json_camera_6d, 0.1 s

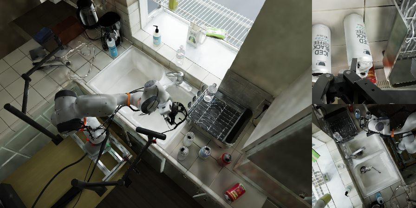R 153 101 1251, 54 60 58, 62 -76 20, 75. Camera 1376, 0 -45 -89
{"arm": {"position": [0.153, 0.101, 1.251], "rotation": [-0.562, -0.256, 0.787, 0.624, -0.756, 0.200], "gripper": 0.075}}

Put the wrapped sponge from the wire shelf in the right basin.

{"arm": {"position": [0.194, 0.020, 1.259], "rotation": [-0.649, -0.341, 0.680, 0.561, -0.819, 0.124], "gripper": 0.074}}
